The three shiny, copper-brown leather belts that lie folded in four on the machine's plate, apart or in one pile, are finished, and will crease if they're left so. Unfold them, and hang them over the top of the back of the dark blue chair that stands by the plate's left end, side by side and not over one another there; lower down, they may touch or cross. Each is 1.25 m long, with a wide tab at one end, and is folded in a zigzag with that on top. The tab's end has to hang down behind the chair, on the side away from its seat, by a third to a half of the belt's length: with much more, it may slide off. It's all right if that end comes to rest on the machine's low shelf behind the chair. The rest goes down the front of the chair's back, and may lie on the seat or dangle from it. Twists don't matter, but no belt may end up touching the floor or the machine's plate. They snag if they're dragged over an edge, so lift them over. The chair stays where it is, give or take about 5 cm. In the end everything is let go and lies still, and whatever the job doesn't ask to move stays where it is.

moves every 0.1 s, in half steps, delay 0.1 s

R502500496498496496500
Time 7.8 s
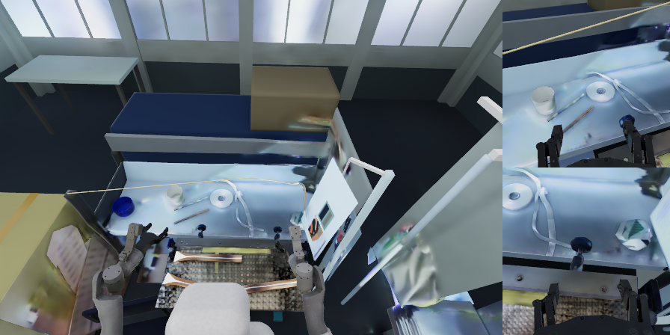C546 R542759383490557581599499513072e567752258 L404733385526527593596499473072e394750253

R501502492495492494500
R502500484493484489500
R504502476488478485500
R507502469484472478500e600442518
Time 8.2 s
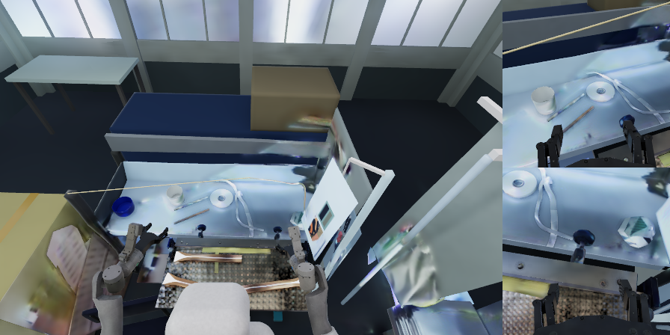C546 R542760380486562577597494522072e574748259 L404733385526527593596499473072e394750253

R510502463483466474500e625412528
R514502462483462470500
R512504459481462470500
R514504458479462470500e591370541
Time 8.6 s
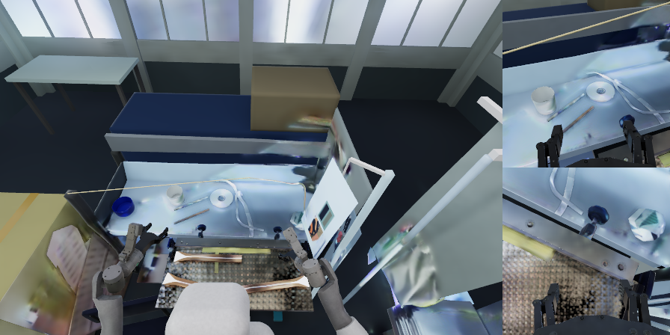C546 R542761372480574564587483547072e595731264 L404733385526527593596499473072e394750253

R514504458479462470500
R518504462481462470500
R517504464481462470500
R523506468481464470500
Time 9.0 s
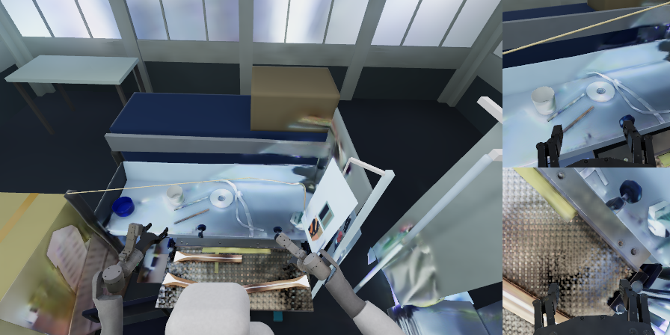C546 R544763362481587545565477573072e608709272 L404733385526527593596499473072e394750253

R525508471481464472500
R528512477483466474500
R530514481483466476500
R530518481484468478500
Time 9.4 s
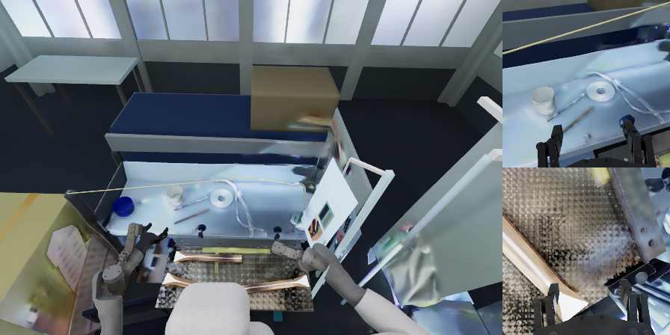C546 R549766356490596527538478590072e610699279 L404733385526527593596499473072e394750253

R532518483484470478500
R528520483484470478500
R527518485484472479500
R524518483484472481500e495480529
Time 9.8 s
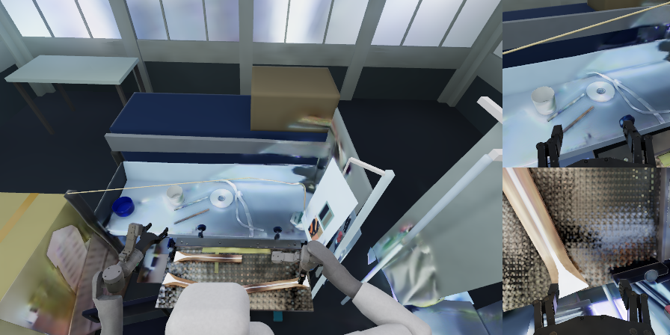C546 R556771351501599514513486598072e609696284 L404733385526527593596499473072e394750253

R527518485486474481500e495472529
R527514487486476481500
R523512490488478483500
R518508494493484487500
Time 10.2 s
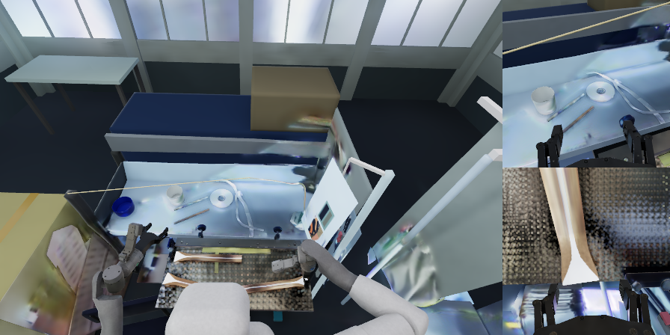C546 R560775348512599505493496600072e607692289 L404733385526527593596499473072e394750253

R514504497495488490500
R508502499498494496500
hold
hold
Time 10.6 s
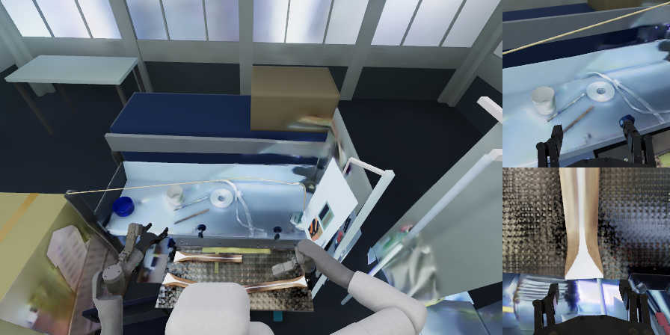C546 R563776347517598503486500599072e607688292 L404733385526527593596499473072e394750253

hold
R504510496
R507518493
R509528489
R509534491e499492506
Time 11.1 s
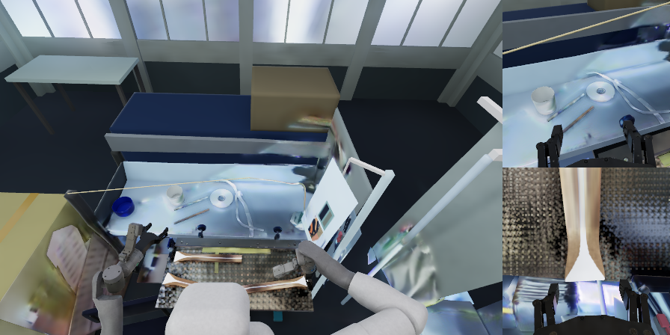C546 R563778347517598503486499599072e607688292 L404733385526527593596499473072e394750253

R507530493e497488510
R508520499
R502510502
R500506498
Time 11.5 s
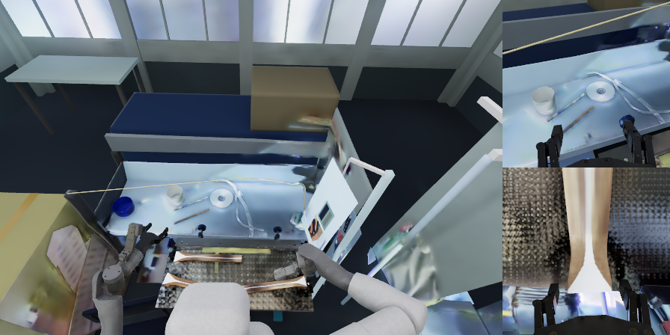C546 R565783346517598503486500599072e607687292 L404733385526527593596499473072e394750253

hold
hold
R500502498498502500460
R500502498498502500460
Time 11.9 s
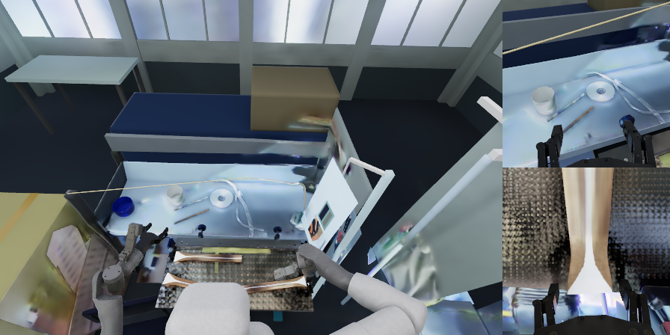C546 R565783346517599503486500599067e607688293 L404733385526527593596499473072e394750253

R500502500500500500460
R502502498500500498460
R502502498500500498460
R500502498500500500460
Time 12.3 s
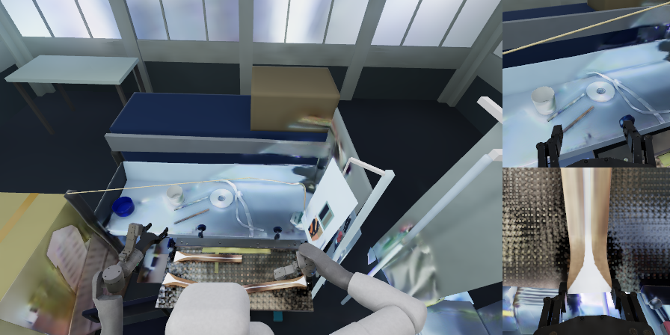C546 R565783346517598502486500599050e606687293 L404733385526527593596499473072e394750253

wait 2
R498490498
R496476498
R488448497500500502490
R480426500500500504490
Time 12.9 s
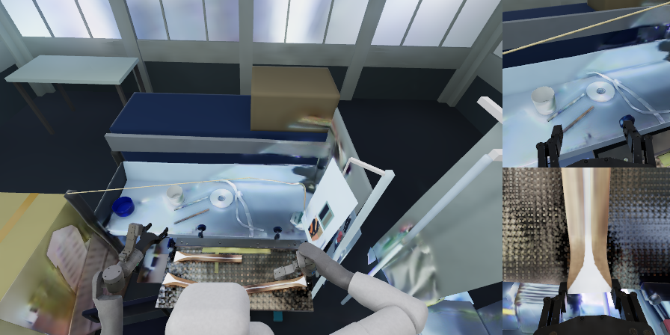C546 R564780345517599501486501599050e607686292 L404733385526527593596499473072e394750253

R464408504500502516490e506460483
R454398503501502526490e508454475
R452400507501502532490
R448406503500502538490
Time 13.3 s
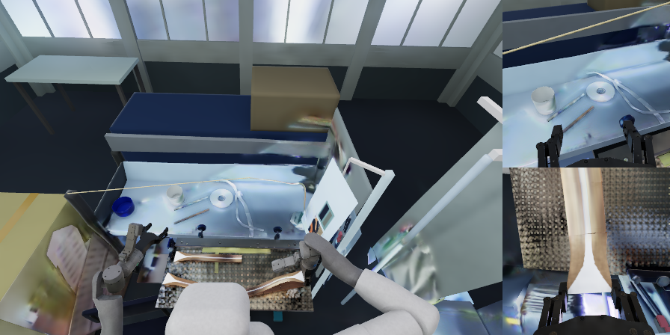C546 R556762344503600499488501599050e608680288 L404733385526527593596499473072e394750253

R446408503500504540490
R446410503500504540490
R446408503498504542490
R444406504498504544490
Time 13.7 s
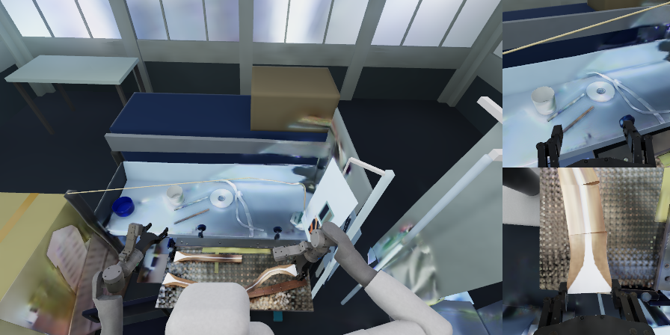C546 R543744343472596496489501599050e610678282 L404733385526527593596499473072e394750253

R442404504498504544490
R442402502498506544490
R442396502499506546490
R442390502499504548490
